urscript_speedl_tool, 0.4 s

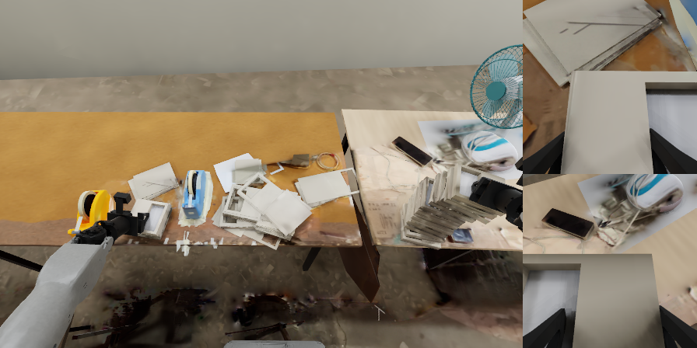R 622 609 356, 33 64 70, 90 1 -43, 71. L -434 836 388, 13 70 70, 99 -1 -17, 61. Base. Head 0 56. Camera 887, 0 83 56, 100 0 0

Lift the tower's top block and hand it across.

speedl(in_tool([0.002, 0.000, 0.003, -0.01, 0.01, 0.00]), a=5) # right
rq_move(199) # right
speedl(in_tool([-0.001, -0.002, 0.001, 0.01, 0.00, 0.00]), a=5) # left
rq_move(11) # left
set_base([0.000, 0.000, 0.000])
set_head([0.00, 0.00])
